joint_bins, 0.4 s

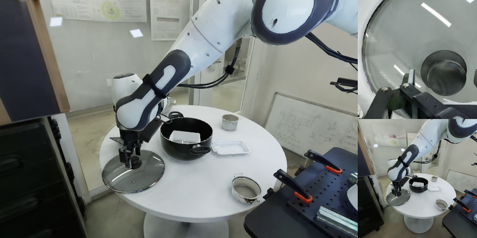R joints 32 63 2 -75 -4 139 -6, 605 398 46, 0 1 -100, -65 76 0, 78. Camera 45 569 520, 73 -51 -45, -56 -83 2

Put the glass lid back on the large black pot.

128 127 128 126 127 130 128 108
